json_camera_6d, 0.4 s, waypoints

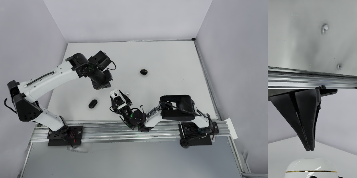R -97 34 773, -53 -81 27, 85 -52 9, 54. L -135 -21 767, 30 33 90, 88 -46 -12, 1. Camera 876, -2 -49 -87
{"right": {"position": [-0.097, 0.034, 0.773], "rotation": [-0.070, -0.276, -0.959, 0.847, -0.525, 0.090], "gripper": 0.054}, "left": {"position": [-0.135, -0.021, 0.767], "rotation": [-0.368, -0.826, 0.426, 0.882, -0.456, -0.123], "gripper": 0.001}}

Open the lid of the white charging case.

{"right": {"position": [-0.097, 0.034, 0.773], "rotation": [-0.072, -0.276, -0.959, 0.846, -0.526, 0.088], "gripper": 0.044}, "left": {"position": [-0.124, -0.009, 0.741], "rotation": [-0.367, -0.826, 0.428, 0.879, -0.459, -0.132], "gripper": 0.031}}
